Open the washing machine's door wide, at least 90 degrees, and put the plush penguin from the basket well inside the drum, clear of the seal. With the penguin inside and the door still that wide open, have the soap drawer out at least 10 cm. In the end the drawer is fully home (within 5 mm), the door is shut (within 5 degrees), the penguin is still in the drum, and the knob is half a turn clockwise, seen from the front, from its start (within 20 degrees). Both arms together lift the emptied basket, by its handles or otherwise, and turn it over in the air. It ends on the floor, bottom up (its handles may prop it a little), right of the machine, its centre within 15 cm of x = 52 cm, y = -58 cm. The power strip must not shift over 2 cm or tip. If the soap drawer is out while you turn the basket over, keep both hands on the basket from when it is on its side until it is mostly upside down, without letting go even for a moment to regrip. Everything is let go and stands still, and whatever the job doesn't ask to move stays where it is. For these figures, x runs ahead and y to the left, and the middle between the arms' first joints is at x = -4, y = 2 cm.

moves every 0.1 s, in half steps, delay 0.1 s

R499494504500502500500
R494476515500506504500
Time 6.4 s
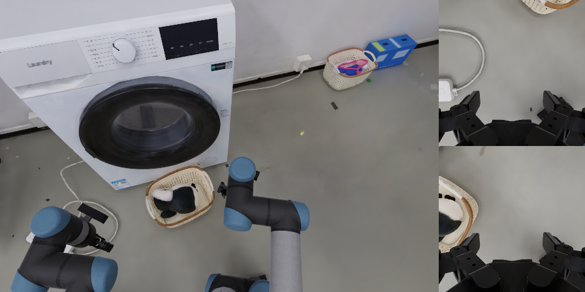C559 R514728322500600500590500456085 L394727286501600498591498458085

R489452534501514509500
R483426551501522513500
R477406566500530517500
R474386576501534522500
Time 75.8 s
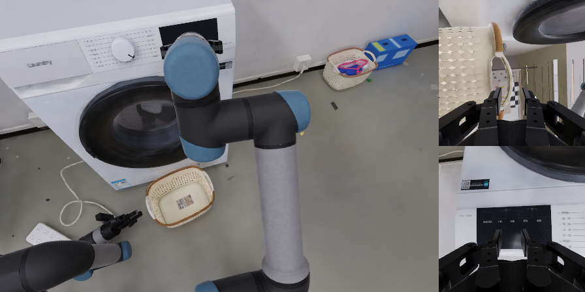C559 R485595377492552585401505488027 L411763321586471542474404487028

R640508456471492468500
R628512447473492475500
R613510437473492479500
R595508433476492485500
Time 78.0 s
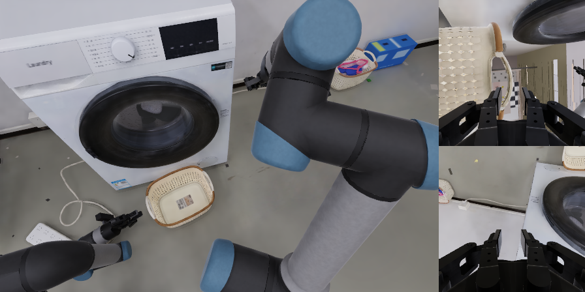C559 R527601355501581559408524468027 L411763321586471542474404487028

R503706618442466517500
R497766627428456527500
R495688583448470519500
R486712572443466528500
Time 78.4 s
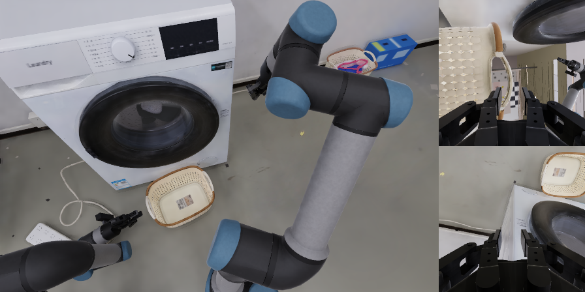C559 R527637374482595527416499446027 L411763321586471542474404487028

R473756560432460541500
R477728551441464538500
R465726525441468544500
R452746503434468557500
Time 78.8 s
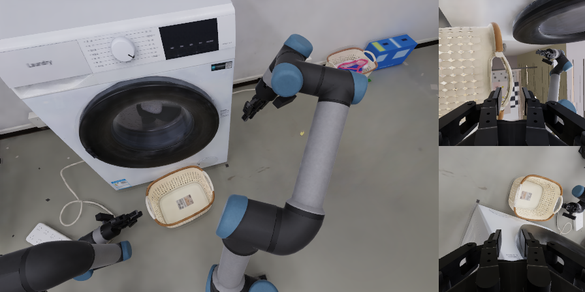C559 R524675384460591487433462437027 L411763321586471542474404487028

R455720500441472550500
R449696481443480556500
R440696465438486562500
R419750442417490586500
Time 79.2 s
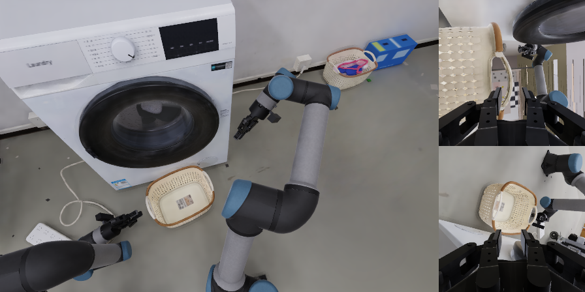C559 R516713382439562451462422450027 L411763321586471542474404487028

R421708437423502580500
R428670437431510570500
R436636442440514559500
R448606451449516545500
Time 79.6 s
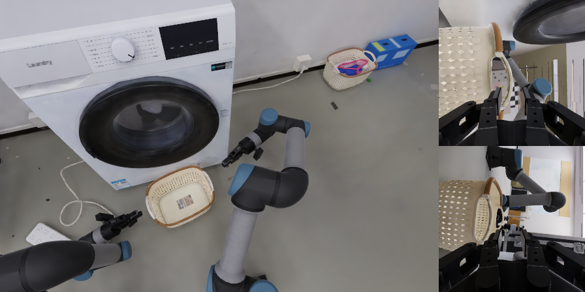C559 R503750371422500437507401492027 L411763321586471542474404487028

R460576464460514532500
R474546478476510519500
R487522489488504508500
R495508496
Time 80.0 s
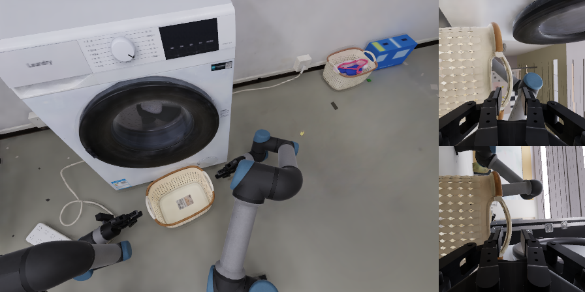C559 R497762365420472447526404512027 L411763321586471542474404487028

R496504499
R496504499
R496504499
hold
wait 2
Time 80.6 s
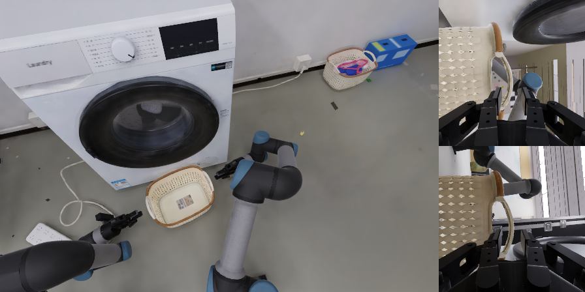C559 R496763365420471447526404513027 L411763321586471542474404487028

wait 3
R491494495 L511498506
R482490491 L521494512
R479490488 L523492513
R479488488 L523490513
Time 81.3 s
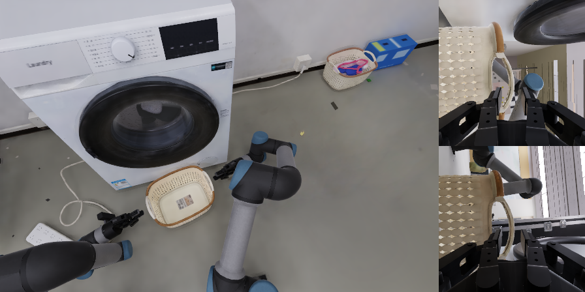C559 R494762364421470447526405514027 L413763322586471542474404488028

R477486487 L525490514
R479486488 L523488513
R483488489 L520488510
R485490490 L518488509
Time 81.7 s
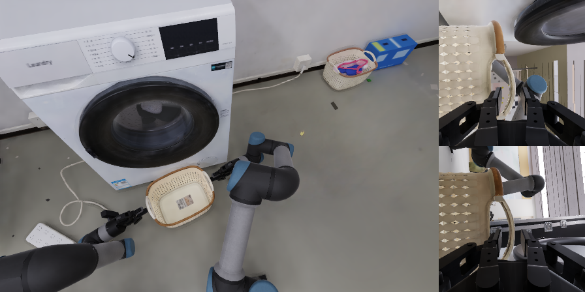C559 R490761362421470447526405514027 L416762324586471543474404488028

R483488489 L520488510
R483490489 L520490510
R483488487 L521490508
R483490489 L521488508
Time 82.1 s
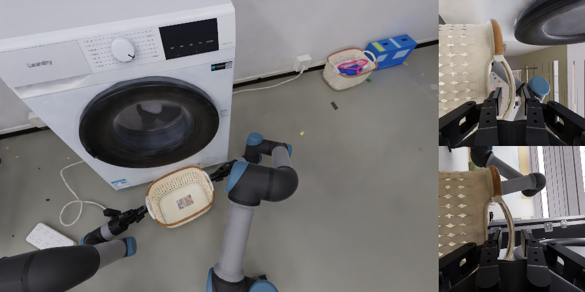C559 R488760360421470447526405514027 L419761326586471543474404488028

R488492491 L515490506
R495494496 L507492505
R499494497502500501482 L504494501502500501482
R500494500502500501482 L502496501502500501482
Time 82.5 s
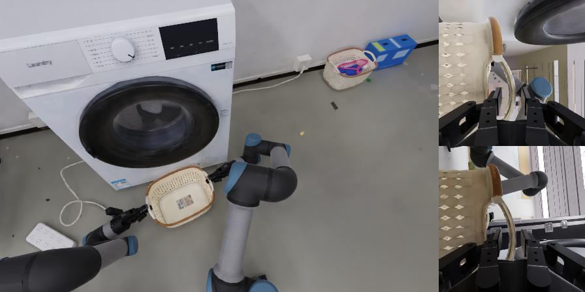C559 R486759359421470447526405514026 L421760326586471543474404488027

R500496500502500501484 L503496499502500501484
hold
hold
hold
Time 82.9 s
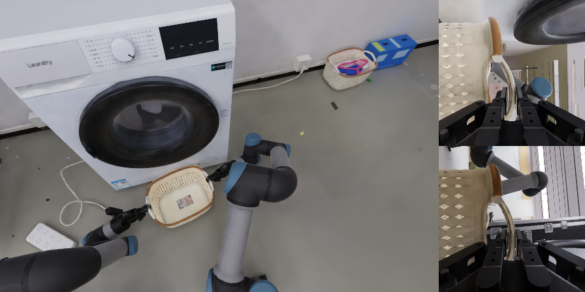C559 R486759359421470447527405514011 L421759326586471542474404487012

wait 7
R503486499 L503488499
R503476497 L505476498
R505466498 L505466498
R503472497 L503472497
R509474493 L508476495
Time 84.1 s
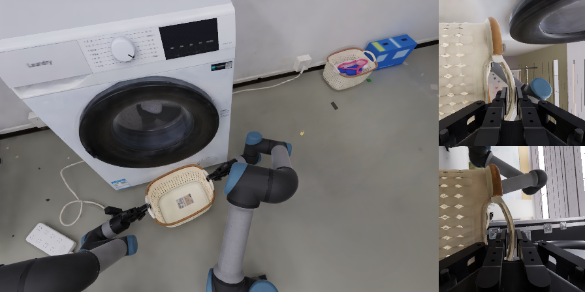C559 R486755359421470447527405513011 L422755326586471542474404487012

R515478488 L514478490
R518478487500502500500 L517478489
R515486488 L514486490
R512492490 L511494493
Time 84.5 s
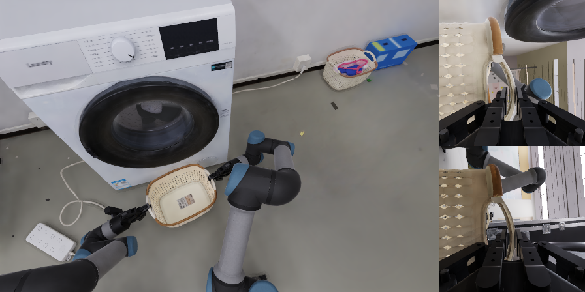C559 R489751357420471447527405513011 L424751325586471542474404487012

R512498492 L511498493500502500500
R510498491 L509498493
R509500493 L509498493
R509500493 L508500495
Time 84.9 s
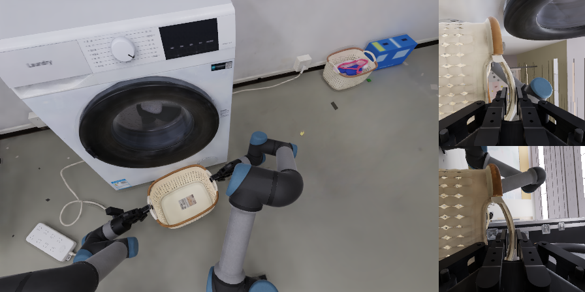C559 R491750356420471447527404513011 L426751324586471542474404487012

R508500495 L508500496
R507498492 L506500496
R507498494 L506498496
R507500494 L506498496
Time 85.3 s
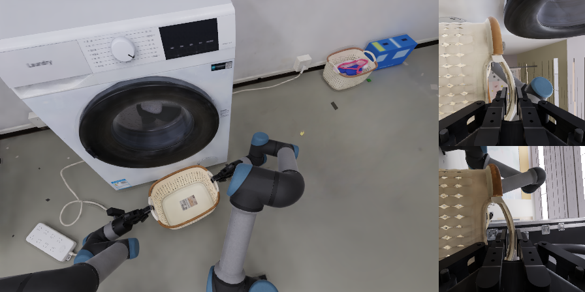C559 R492750355420471447527404513011 L427751323586471541474404487012

R503490497 L503490497
R501480496 L501480498
R501482498 L500482500
R500492500 L500492500
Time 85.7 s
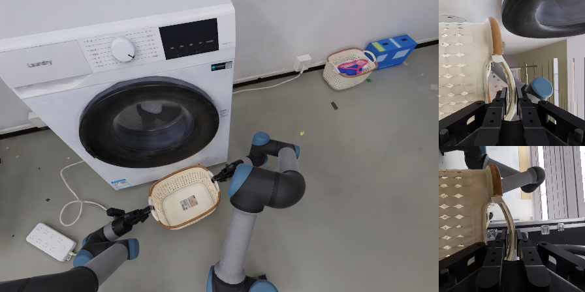C559 R492748354420471447527404513011 L428749322586471541474404487012

hold
hold
R512500502489502494500 L511500506491500495500
R523500506480502490500 L521500512482502491500
R531500509474502488500 L529498515474502488500
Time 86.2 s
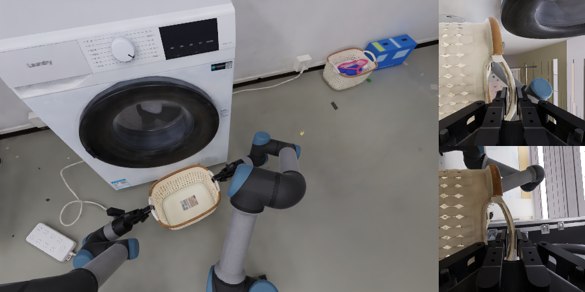C559 R493748354419470449525404515011 L429748323586471542472404490012

R521500508482500491500 L520498510482502491500
R521502508484502492500 L520498510484500492500
R524502509484502492500 L524500511484500492500
R532502512479502492500 L531500514480502490500
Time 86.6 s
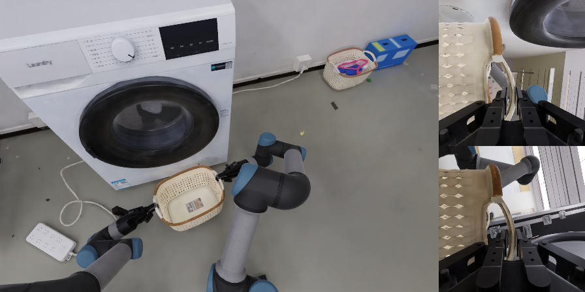C559 R498747356417470453520406526011 L433748325584471545467406502012

R530502511479502492500 L529500513482502491500
R530502511479502492500 L529498513482502491500
R530502511480502490500 L529498513482500491500
R532502512480500490500 L530498516482500491500
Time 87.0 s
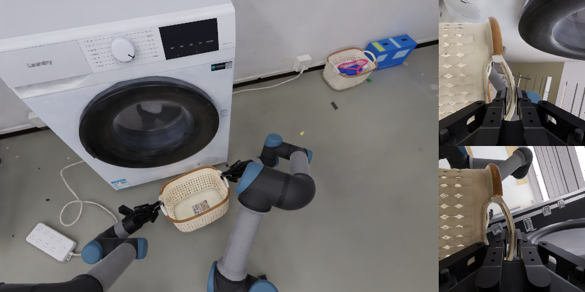C559 R503747358415469457515408537011 L438748327583472548462409513012

R532502512482500491500 L530498516484502492500
R526502510485500494500 L525498514488502493500
R527502508485502494500 L524498511488502493500
R528504510485502494500 L526498512486500493500
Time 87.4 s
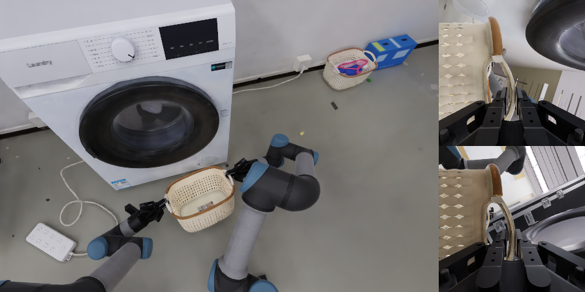C559 R508747360413469461510412546011 L443748329582473550458412522012

R532504512483502494500 L531498514484500492500
R532504512483502494500 L530498516484500492500
R532504512483502494500 L529498515485502494500
R530504511483500494500 L529498515485502494500
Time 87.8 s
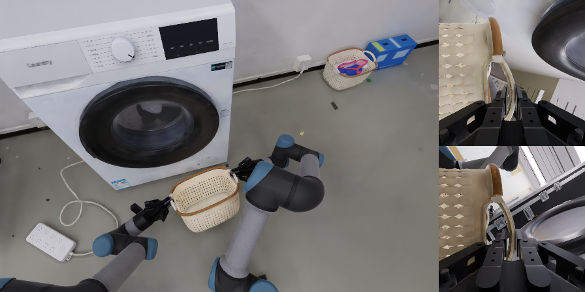C559 R514747361412469464507416554011 L448749331581474552454417531012

R532502512483500494500 L529498515486502493500
R532502512481500493500 L531498514484500492500
R534504513483502494500 L531496514484500492500
R534504513483502494500 L530498516483500494500
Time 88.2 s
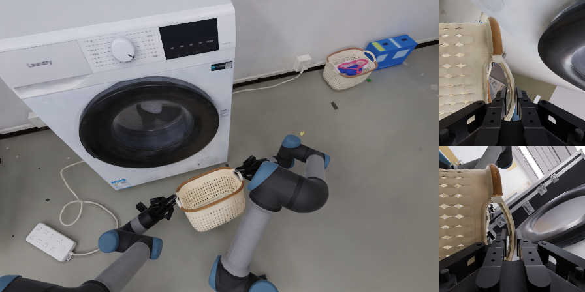C559 R519747363410470468504422563011 L454749333581476554451422539012

R522504508489502496500 L521498512491500495500
R522504508487500495500 L521498512491500495500
R524504509487500495500 L524498511489500494500
R532504512483502494500 L531500514483502494500
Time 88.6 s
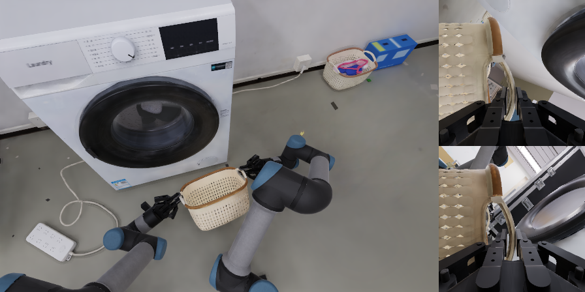C559 R524747365409471470501427568011 L458748335580477556448427544012

R532504512483502494500 L531500514483502494500
R532504512483502494500 L530498516486502493500
R524504509489500496500 L522498510489500494500
R524504509488500498500 L522498510489500494500
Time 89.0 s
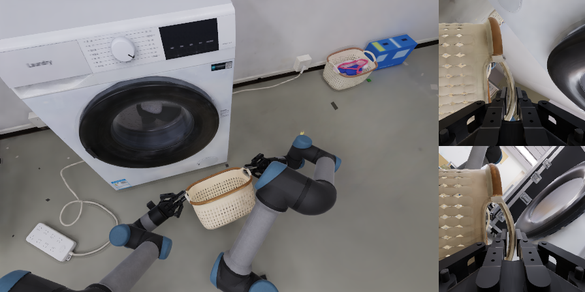C559 R529747367408472474499434575011 L463748337579479557446434552012

R526506510486500497500 L526500512487500495500
R534504513483502494500 L530500516485502494500
R534504513483502494500 L530500516485502494500
R534504513483502494500 L531498514486502493500
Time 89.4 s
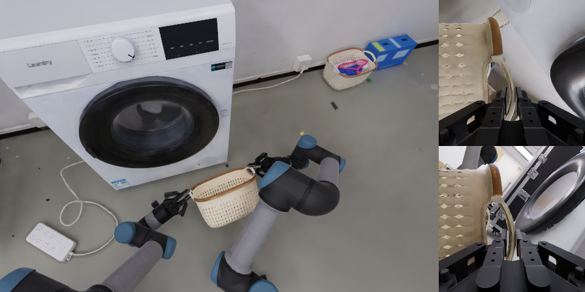C559 R534747368407473476497440580011 L468748339579482558444440557012

R524504509487500495500 L524500511489500494500
R524504509487502495500 L522500510489500494500
R526504512487502495500 L523502513487500495500
R534506513483502494500 L530502516483500494500
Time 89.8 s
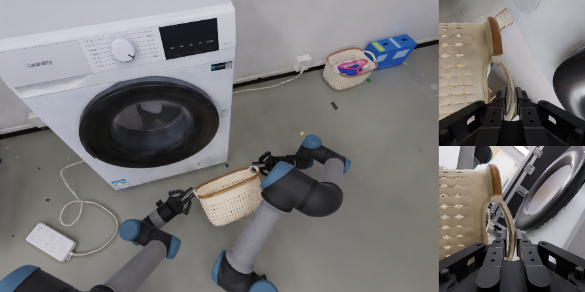C559 R538747370406474479495447584011 L472748341579483559442447561012

R534506513483500494500 L532502516483500494500
R534506513483502494500 L533502514483500494500
R524504509489502496500 L522502510489502496500
R524504509488502498500 L522502510489502496500
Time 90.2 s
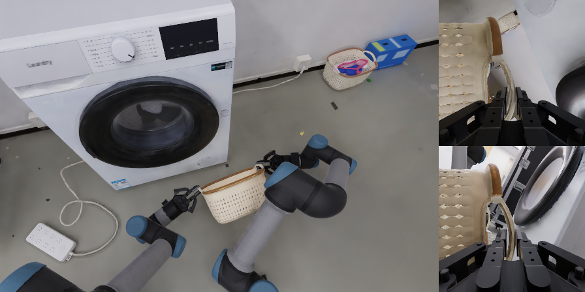C559 R544747372405477482494455589011 L477748343578486561440455566012

R526506510486500497500 L523502513488502493500
R534506513483500494500 L530502516484500492500
R534504513483500494500 L530502516483500494500
R534504511483502494500 L531502514483500494500
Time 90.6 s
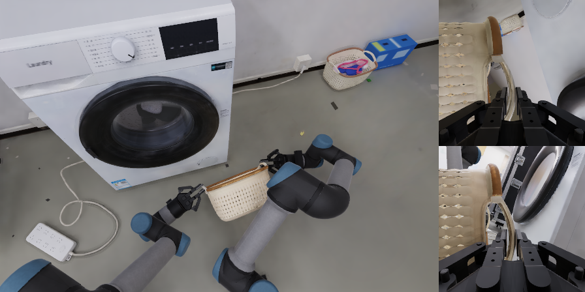C559 R548747374404478484493463592011 L482748345578488561439463570012

R534506511483502494500 L530504516483500494500
R534506511481502493500 L530504516484500492500
R534504513481502493500 L530502516483500494500
R534504513481502493500 L531502514481502493500
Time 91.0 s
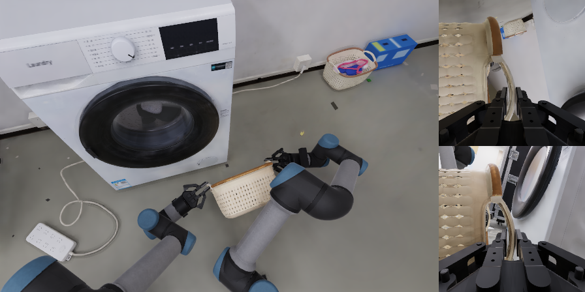C559 R554747375403481486492473596011 L487748348578491562438473573012

R532506512485502494500 L529504513483502494500
R532506512483502494500 L529504515483502494500
R532508512482502496500 L530504516483500494500
R534506513481502495500 L530504516481500493500
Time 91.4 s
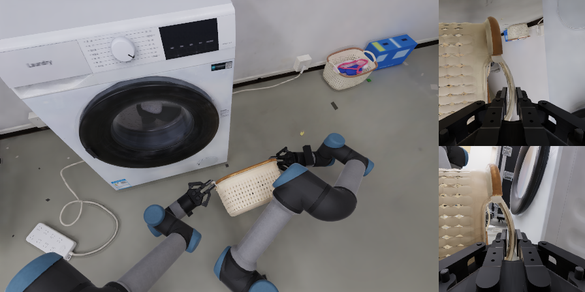C559 R559747377402484489492483598011 L493748350578494562438483576012

R534506513481500495500 L533504514481500493500
R528506510483500494500 L526504512485500494500
R528506510483502494500 L526504512483500494500
R531506509483502494500 L527504512483502494500
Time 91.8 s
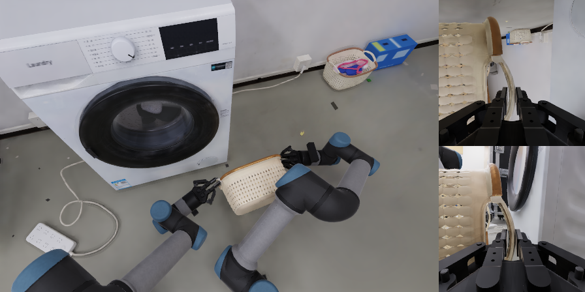C559 R564747379401487491491494599011 L498748352578498563437494578012

R536506511481502493500 L532504516479502492500
R536506513481502493500 L532504516481502493500
R524506509484502496500 L522504510485500494500
R524506509484502496500 L522504510485500494500
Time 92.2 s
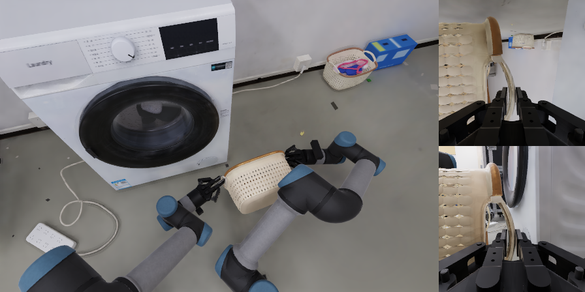C559 R570747381401491493492505600011 L503748354578501562438505578012

R527508508482500496500 L526506512483500494500
R536506511479502492500 L532504516478500492500
R534506511479502492500 L531504514479500492500
R534506511478502492500 L531504514478500492500
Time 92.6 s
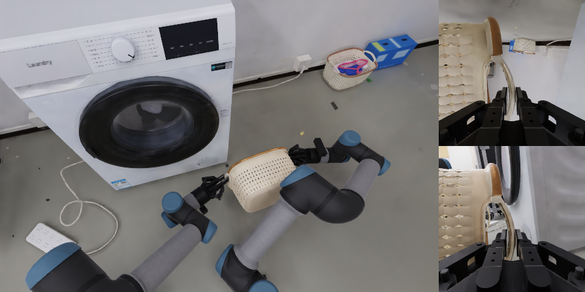C559 R574747382400494494493516599011 L507748356579504562439516577012

R534508513478502492500 L531504514478502492500
R534508511476502491500 L530504516476502491500
R529506509481502495500 L525504514481500493500
R531506509479502494500 L527506512479500492500
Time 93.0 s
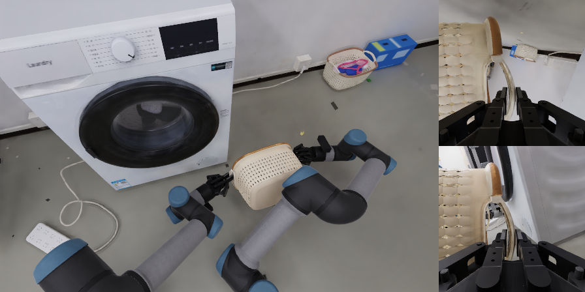C559 R580747384400499496495529595011 L513748358579509560440530574012

R531508509478504492500 L527504512478498492500
R534508511474504488500 L530506516473498492500
R525506507481504493500 L522504510481498495500
R527504508481504493500 L523504513481498495500
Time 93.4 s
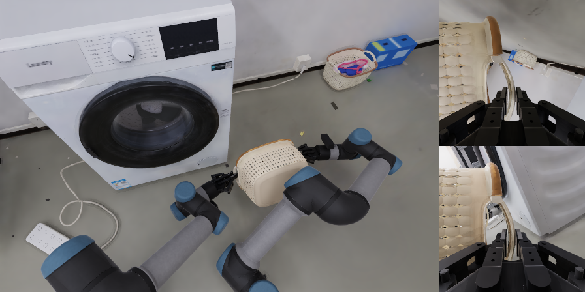C559 R584747386400504497499542591011 L517748360579513559441543569012

R529506509478504492500 L526504512477498494500
R534506511473504488500 L530506516471498491500
R534506511471506487500 L530506516469498493500
R535506509471506485500 L530506516469496493500
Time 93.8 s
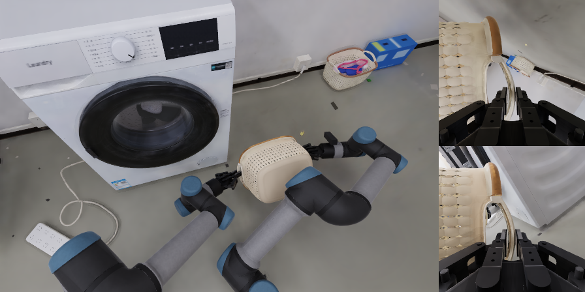C559 R589747388400510498504554584011 L522748362579518558443555561012

R531506509474506488500 L527506512472496494500
R529506509473506486500 L526510512470496493500
R531512509471506485500 L525514514466498494500
R528512506475506486500 L521514512470498493500
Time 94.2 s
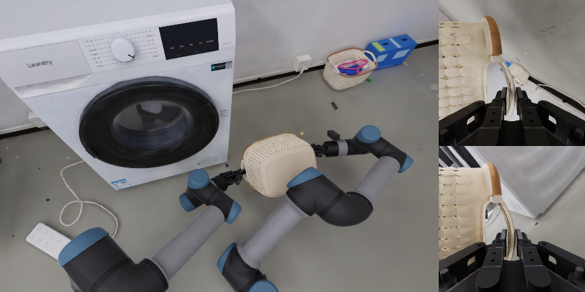C559 R594748389402518500512567573011 L527748364579525556444567549012

R522518504482504491500 L516520508478498496500
R514528503486502493500 L511530506484498496500
R516534504484502492500 L510538508484498498500
R516536504484502492500 L510538508484500498500
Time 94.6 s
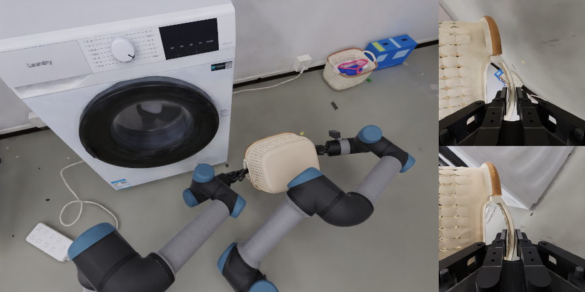C559 R597751390403524499518575564012 L530751365579531553446575538012

R514536503486504493500 L510538508484498498500
R512532502489502494500 L508530507486500497500
R510532502489502494500 L504532506488498498500
R510532502489500494500 L504532506488500498500
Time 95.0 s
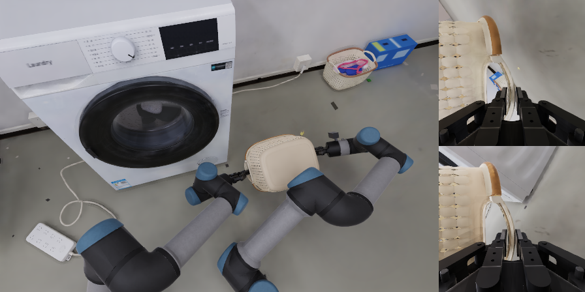C559 R599756391404529498523579558012 L532756366580534550447579531012

R507538503489502494500 L504540506485498499500
R507540503489502496500 L504540506485500499500
R507540503489502496500 L504540506487498500500
R508540501487502495500 L504540506487500500500
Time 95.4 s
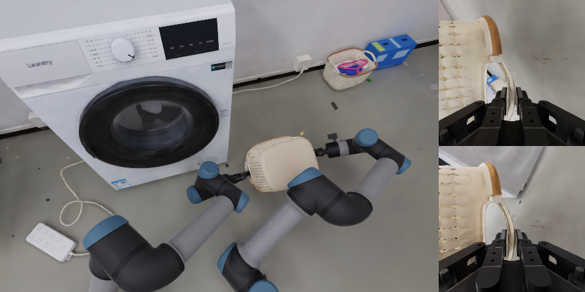C559 R601761391405532497526581552012 L533762367580537548448582525012

R507540503488502493500 L504540506485498499500
R506530502491500497500 L502530505490500498500
R504530501493500497500 L500530504490498498500
R504534501493500497500 L500532504492500499500
